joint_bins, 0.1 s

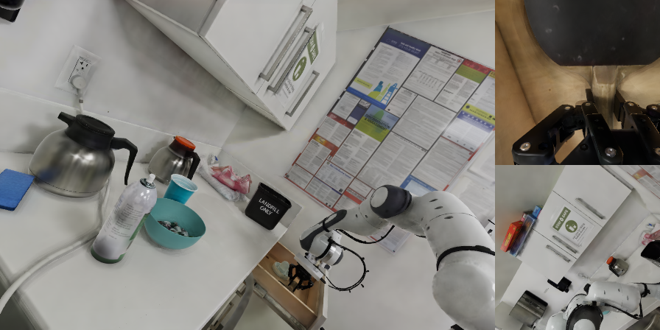R joints -35 62 -7 -92 13 153 24, 481 -439 -152, 0 0 -100, 97 26 0, 26. Camera 68 667 380, 70 -70 -14, -53 -65 54

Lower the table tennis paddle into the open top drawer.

128 128 128 128 128 128 128 16
